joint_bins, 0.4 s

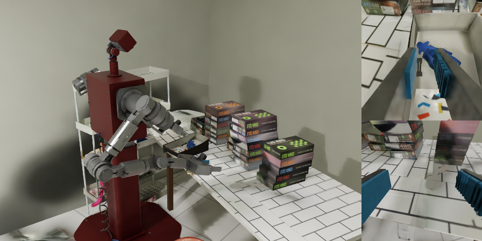R joints 47 -93 80 123 -34 -13 -154, 288 -385 135, 94 1 -35, 1 -100 1, 74. L joints -112 -105 -24 87 -146 91 -62, 453 77 105, 77 6 -64, 4 -100 -6, 19. Camera -668 -1443 879, 55 76 -34, 81 -59 0

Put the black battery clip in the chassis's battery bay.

128 128 128 128 128 128 128 255 128 130 127 122 128 121 124 54
